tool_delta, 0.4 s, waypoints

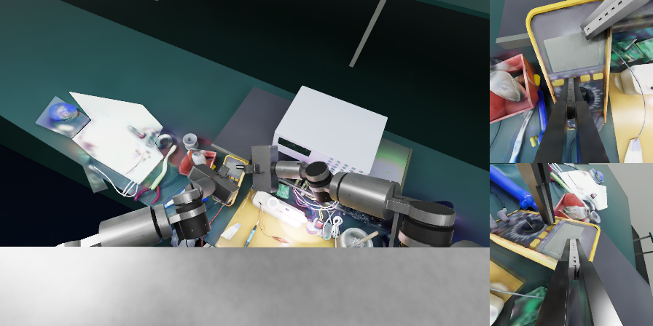R -16 738 375, -74 58 34, -4 -54 84, 0. L -64 761 348, 25 80 55, 84 10 -54, 0. Base. Camera 869, 0 88 47, 100 0 0

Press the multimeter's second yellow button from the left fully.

L498499504500500500500
